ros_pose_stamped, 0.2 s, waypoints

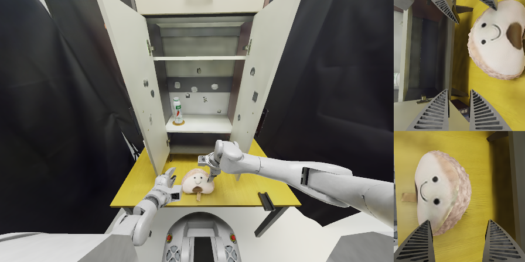R 347 -49 138, 36 12 -93, 93 -7 35, 111. L 298 163 199, 88 -13 -46, -46 -3 -89, 41. Base. Camera -110 27 755, 84 0 -54, 0 -100 -1
right_pose: {position: {x: 0.3474, y: -0.0492, z: 0.1381}, orientation: {x: 0.709, y: 0.679, z: 0.174, w: 0.082}}
right_gripper: {position: 0.1109}
left_pose: {position: {x: 0.2977, y: 0.1625, z: 0.1994}, orientation: {x: -0.587, y: 0.619, z: -0.412, w: 0.320}}
left_gripper: {position: 0.0412}
base: {forward: 0.0000, left: 0.0000, turn_left: 0.000}

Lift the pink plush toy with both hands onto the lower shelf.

right_pose: {position: {x: 0.3401, y: -0.0609, z: 0.1346}, orientation: {x: 0.695, y: 0.673, z: 0.209, w: 0.140}}
right_gripper: {position: 0.1008}
left_pose: {position: {x: 0.2921, y: 0.1642, z: 0.1589}, orientation: {x: -0.576, y: 0.630, z: -0.394, w: 0.340}}
left_gripper: {position: 0.0416}
base: {forward: 0.0001, left: -0.0002, turn_left: 0.000}
